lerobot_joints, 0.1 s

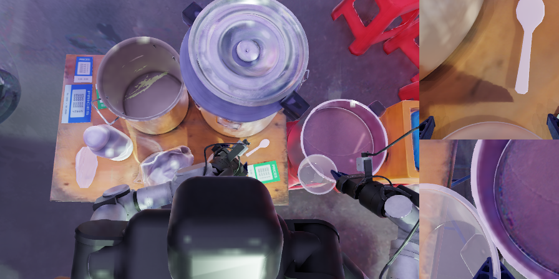R joints 39 -49 -28 -104 -98 57 -128, 200 -446 112, 54 33 -78, 12 -94 -32, 3. L joints -24 15 -65 -102 -2 62 56, 272 -113 32, 44 -46 -77, -71 -70 1, 91. Camera 126 -6 1151, 18 0 -98, 0 -100 0
{"right_j1.pos": 39.0, "right_j2.pos": -49.4, "right_j3.pos": -27.6, "right_j4.pos": -103.8, "right_j5.pos": -98.4, "right_j6.pos": 57.1, "right_j7.pos": -127.8, "right_grip.pos": 3, "left_j1.pos": -24.4, "left_j2.pos": 14.8, "left_j3.pos": -65.5, "left_j4.pos": -102.3, "left_j5.pos": -1.9, "left_j6.pos": 62.1, "left_j7.pos": 55.7, "left_grip.pos": 88}

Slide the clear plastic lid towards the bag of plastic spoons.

{"right_j1.pos": 39.0, "right_j2.pos": -49.4, "right_j3.pos": -27.6, "right_j4.pos": -103.8, "right_j5.pos": -98.4, "right_j6.pos": 57.1, "right_j7.pos": -127.8, "right_grip.pos": 0, "left_j1.pos": -23.9, "left_j2.pos": 15.7, "left_j3.pos": -66.5, "left_j4.pos": -99.4, "left_j5.pos": -3.0, "left_j6.pos": 57.0, "left_j7.pos": 55.4, "left_grip.pos": 89}
